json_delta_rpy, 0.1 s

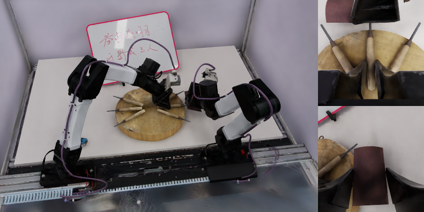R 294 -233 70, 92 6 -38, -7 -95 -31, 66. L 276 -118 64, -6 -77 -64, -100 7 1, 15. Camera -739 62 1041, 72 -10 -69, -13 -99 0

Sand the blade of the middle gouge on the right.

{"right": {"position": {"x": -7.1, "y": 1.1, "z": -9.0}, "rotation": {"roll": 0.2, "pitch": 2.1, "yaw": 0.1}, "grip": 0.55}, "left": {"grip": 0.00}}
